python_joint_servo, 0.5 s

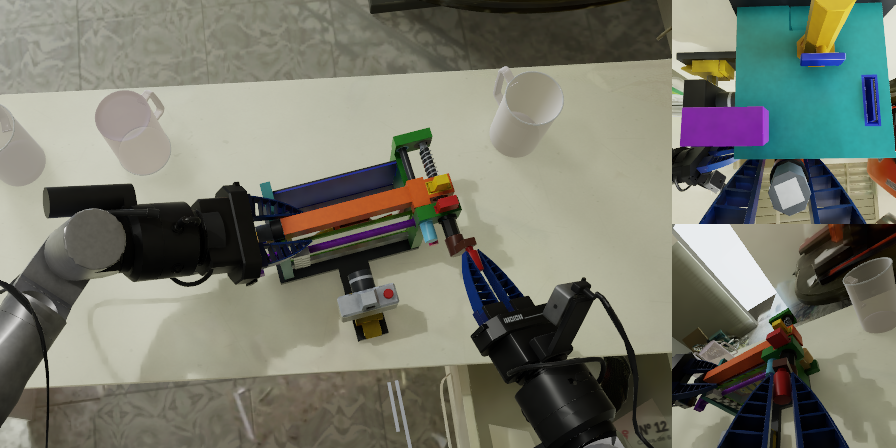R joints 9 -50 38 -118 84 18 57, 374 -134 157, 88 44 -20, 27 -79 -55, 17. L joints -28 48 -31 -83 113 50 -9, 421 84 133, 24 -83 -49, 96 28 0, 34. Camera 138 31 1125, 28 1 -96, 2 -100 0
right.servo_j([0.150, -0.865, 0.665, -2.051, 1.466, 0.315, 0.987])
right.gripper.move(0.017)
left.servo_j([-0.488, 0.841, -0.549, -1.447, 1.966, 0.870, -0.164])
left.gripper.move(0.034)

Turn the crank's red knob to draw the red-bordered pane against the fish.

right.servo_j([0.147, -0.867, 0.656, -1.998, 1.581, 0.315, 1.112])
right.gripper.move(0.002)
left.servo_j([-0.487, 0.842, -0.549, -1.449, 1.966, 0.869, -0.164])
left.gripper.move(0.035)
